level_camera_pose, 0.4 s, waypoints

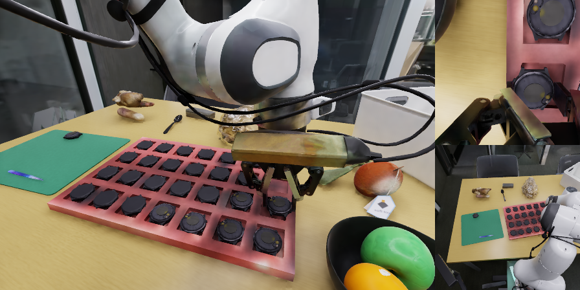R 115 298 319, 9 100 -3, -95 9 31, 46. Camera 330, -1 47 88, 100 2 0
R529574330509600497405509531046

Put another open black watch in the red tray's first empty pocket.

R525575330508600498405508530006
